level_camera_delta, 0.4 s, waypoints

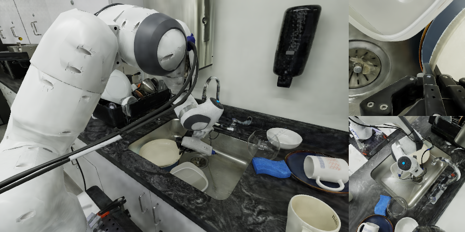R 10 561 712, -42 88 23, -89 -45 5, 5. Camera 498, -2 44 90, 100 5 0

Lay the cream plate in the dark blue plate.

R492516502500499498495
